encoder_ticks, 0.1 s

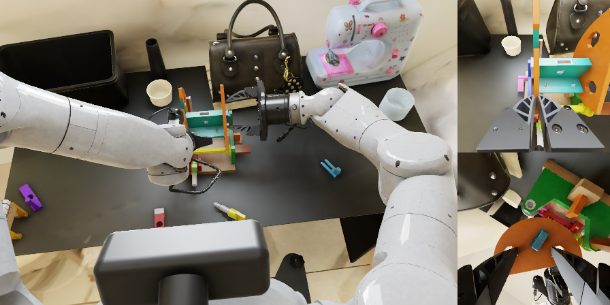R joints -22 -56 -14 -43 -123 52 -47, 538 -68 144, 15 96 -25, -86 0 -52, 59. L joints -21 -74 49 -108 -156 -21 43, 486 46 117, 62 -6 -78, -2 -100 6, 8. Camera 0 -27 856, 51 -4 -86, -7 -100 0
1802,1405,1885,1560,654,2644,1508,59,1805,1203,2606,819,273,1811,2535,8

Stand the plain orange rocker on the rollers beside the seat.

1783,1387,1897,1602,690,2664,1470,19,1803,1183,2602,831,263,1824,2555,0
